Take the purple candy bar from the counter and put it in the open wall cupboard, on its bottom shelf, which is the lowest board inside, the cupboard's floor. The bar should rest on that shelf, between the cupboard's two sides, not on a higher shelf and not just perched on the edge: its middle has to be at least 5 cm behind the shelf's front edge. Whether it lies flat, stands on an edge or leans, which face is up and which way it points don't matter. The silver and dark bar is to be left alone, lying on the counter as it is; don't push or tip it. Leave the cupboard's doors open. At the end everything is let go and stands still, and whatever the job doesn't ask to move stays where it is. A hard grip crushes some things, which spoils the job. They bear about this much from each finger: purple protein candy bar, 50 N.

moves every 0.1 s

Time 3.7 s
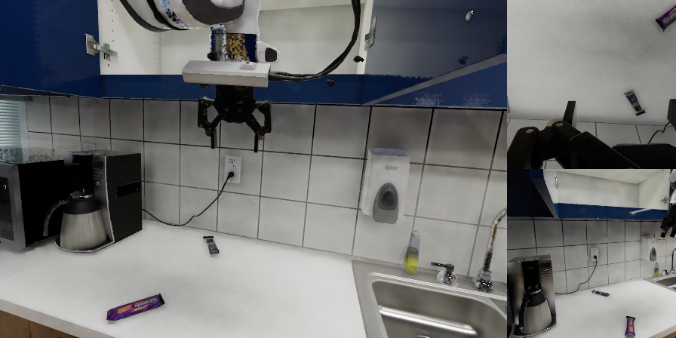C509 R487513387503596529401498516087e415443270

R492507501500502500500
R483514502500504500500
R468528505499510500500
R455537507499515499500
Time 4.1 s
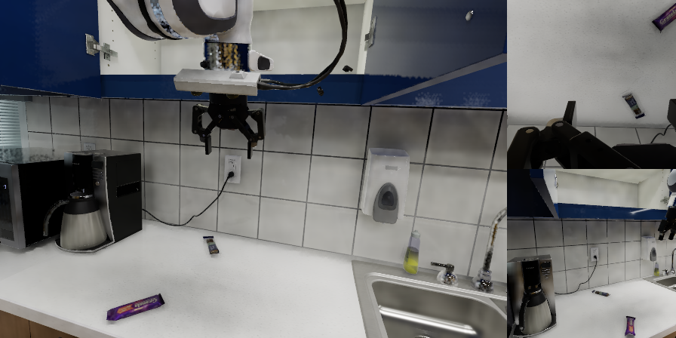C509 R482518388503596527402497520087e414443271

R446545506499521499500
R444549503499525498500
R446550500499528498500
R449549498498530498500
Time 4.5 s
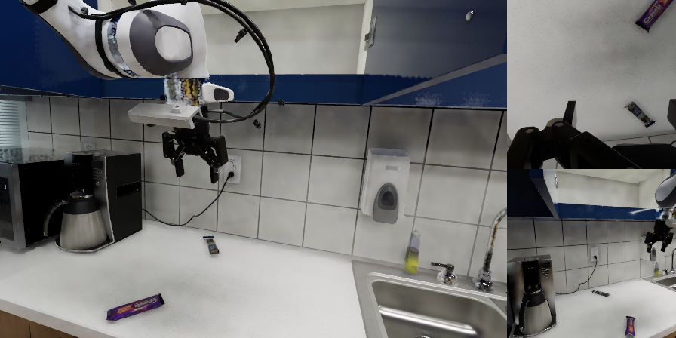C509 R464534392507597523409497541087e410442272

R451549498498531498500
R454549500498531498500
R455552502499531498500
R456555504499530499500
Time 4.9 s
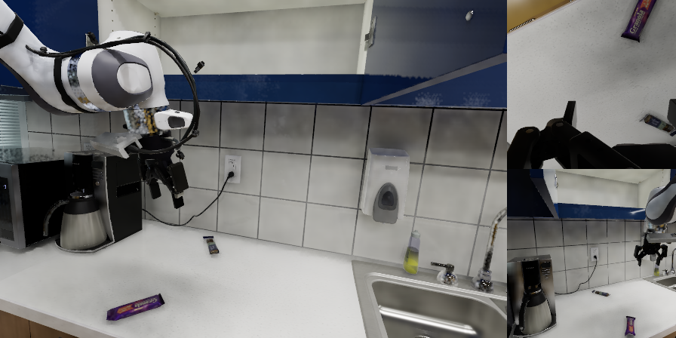C509 R448549393514598517424499565087e405442276

R455560506499528500500
R455563508498527501500
R455567510499521501500
R455570512499516501500
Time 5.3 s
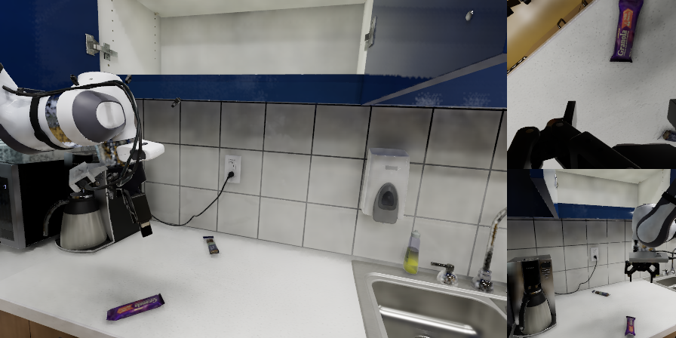C509 R432566394517598512441501581087e404440289

R459575512500510501500
R462579512500506501500
R470576511500504502500
R475572512500503504500
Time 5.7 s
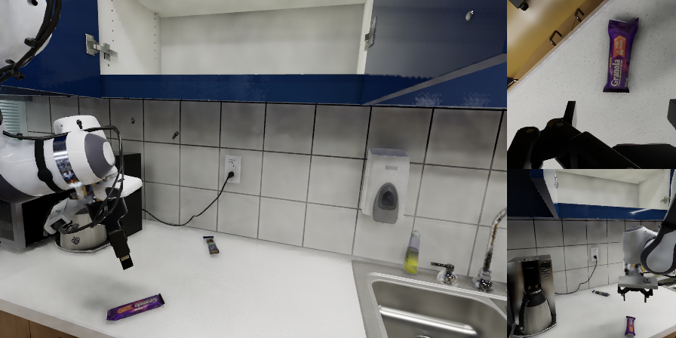C509 R423587394522597511445503583087e411440310

R482558515500503506500e564521578
R488548516500503506500e556523565
R493532515500503505500
R497519513500503503500
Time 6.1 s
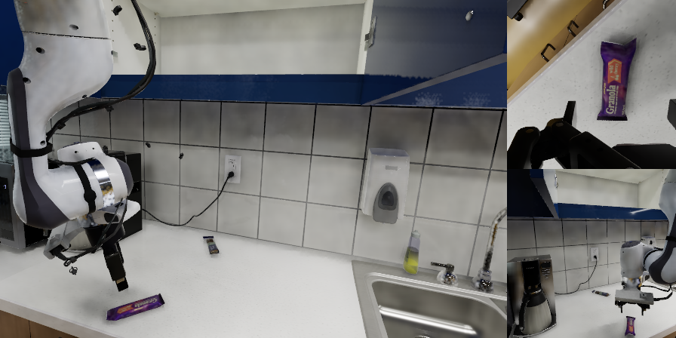C509 R419600396518598509445502584087e424444326

R498508511501502502500
R499501508
R500499506
R501498505
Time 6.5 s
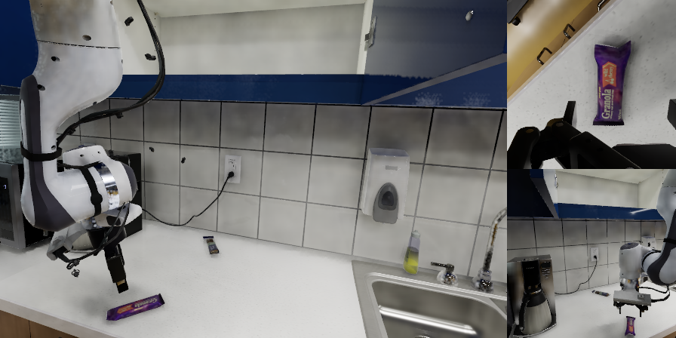C509 R419602398517598509446501584087e427445329

R501499504
R501499502
hold
hold
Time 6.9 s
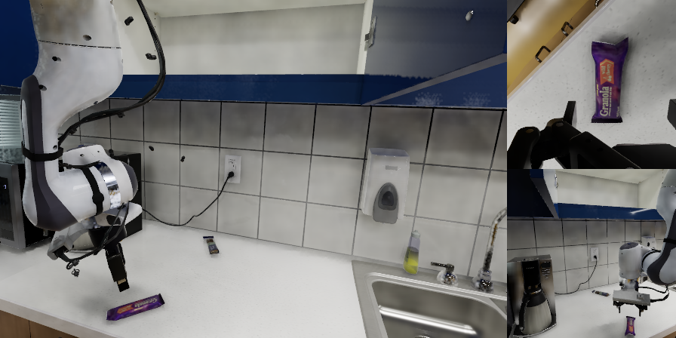C509 R419601398517598510447500585087e427445330

hold
R499510498
R499519497
R498534496
R498546497499499501500
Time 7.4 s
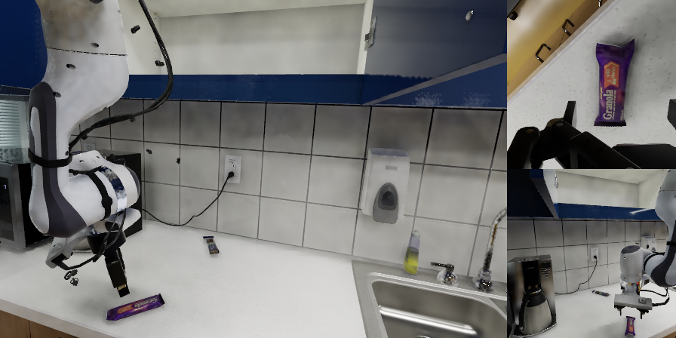C509 R420606397519597512446500584087e429448333

R498550499
R498549502
R499540504
R500532506
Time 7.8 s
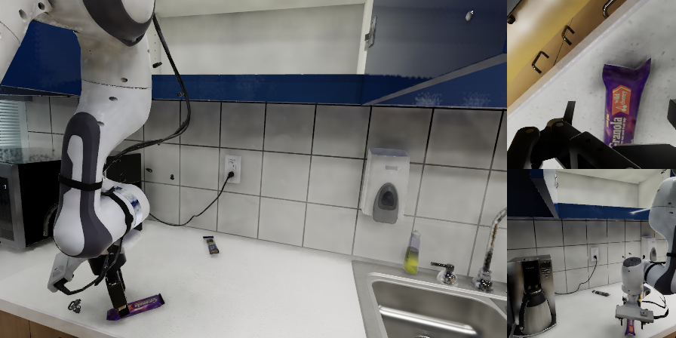C509 R420618396517598511445500584087e435455344

R500520506
R500511505
R500504504
R500501502
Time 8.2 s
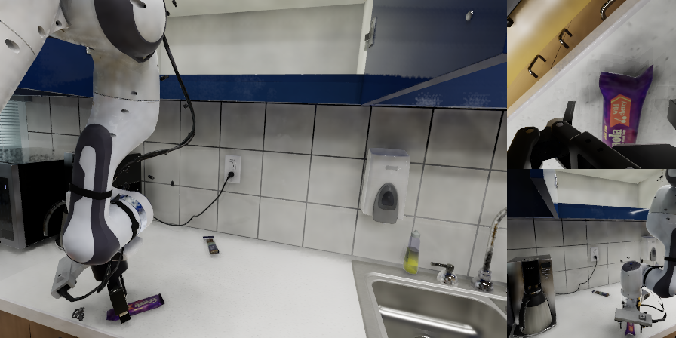C509 R420622397516598510446500584087e437459348

hold
hold
hold
hold
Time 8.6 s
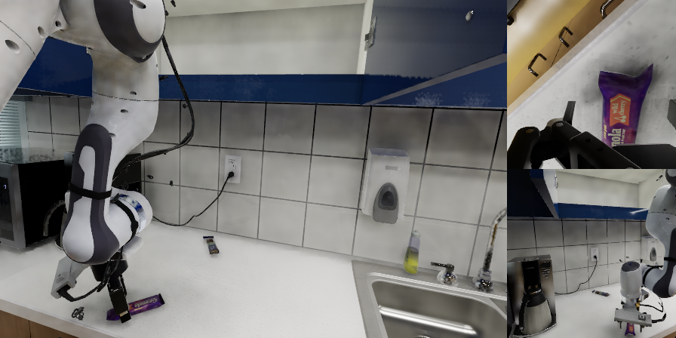C509 R420622397517598510446501584087e436459348

hold
hold
R500500500500500500460
R500500500500500500460
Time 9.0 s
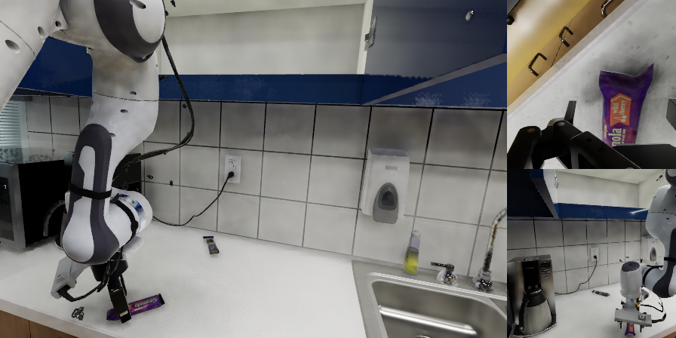C509 R420622397517598510446501584081e436459348

R500500500500500500460
R500500501500500500460
R500500501500500501460
R500500501500500501460
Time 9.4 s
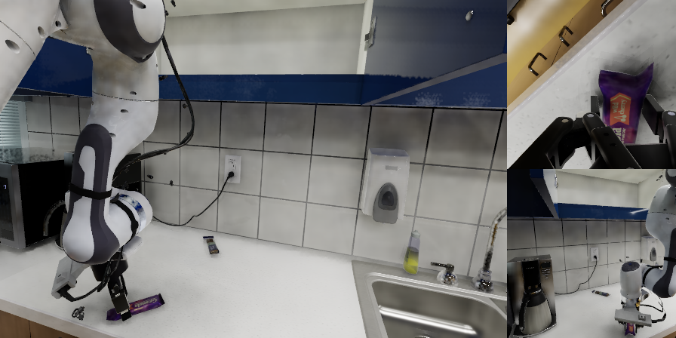C509 R420622398518598511446501584042e436459348

R500500500500500501460
R500500500500500501463
R501501499500500501465
R501501499500500501465
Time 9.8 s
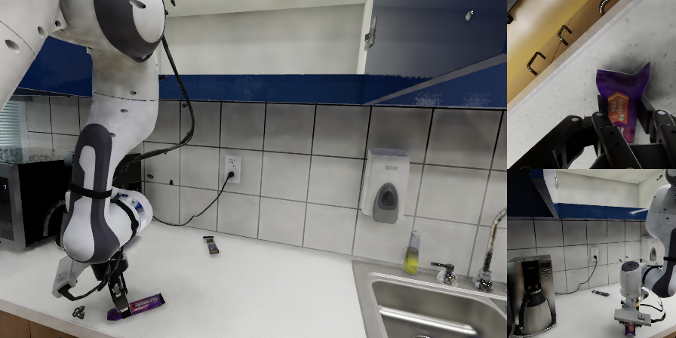C509 R420621398518598511446500584033e436459348

R501491499500500501467
R501481500500500501467
R502463504500500501467
R503445507
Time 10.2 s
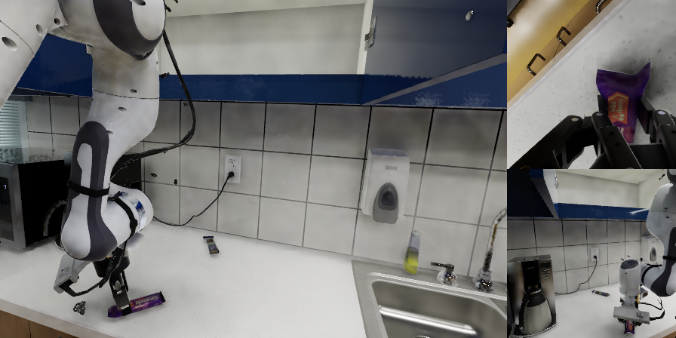C509 R420619400516598510447500585033e436457345

R506424512
R509409514501498498490
R512400514501497496490
R516397512501497495490e421457408
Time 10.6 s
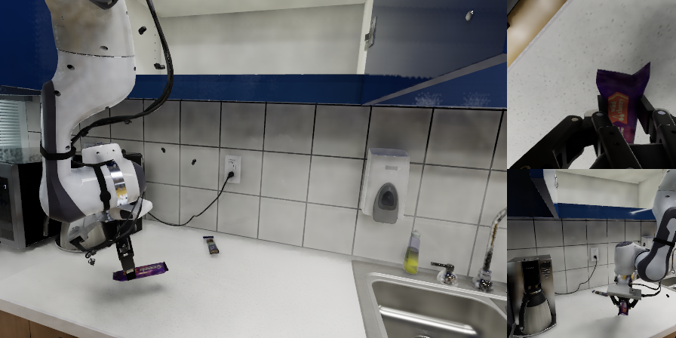C509 R419598408512599510448498586033e428447331

R517395509500496494490e417467408
R516392509500496494490e422477411
R512388508502492494490e431486413
R506388509503489494490
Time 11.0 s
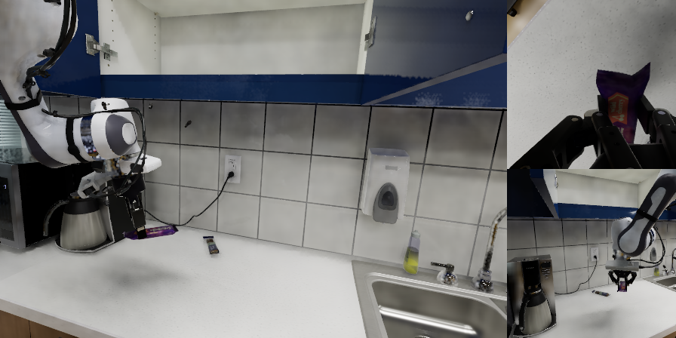C509 R424571413516598510446500584033e411440311

R502391506503485495490
R500396503503483496490
R498399500503480497490
R496401498503479498490
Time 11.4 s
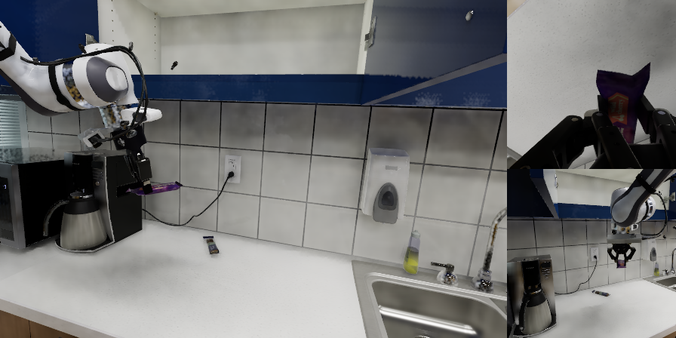C509 R426541416520597516434502575033e401440294

R494402496503477499490
R492403495503476499490
R491403494504475499490
R490404494504475500490
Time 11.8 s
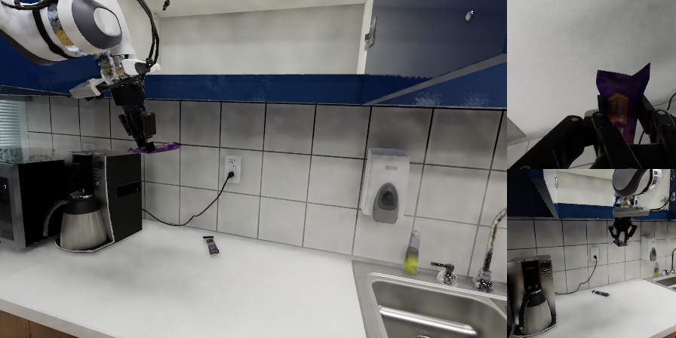C509 R427514417521595523420503560033e399441283

R489405494504476501490
R489405495504476501490
R489404497503477501490
R489404500503478502490
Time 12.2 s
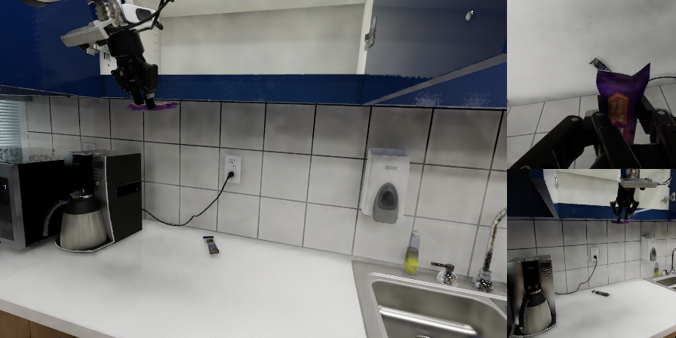C509 R427487416518593531410503544033e400442277

R490404506502480502490
R491404513502482503490
R494414525501486504490
R497424535500490504490
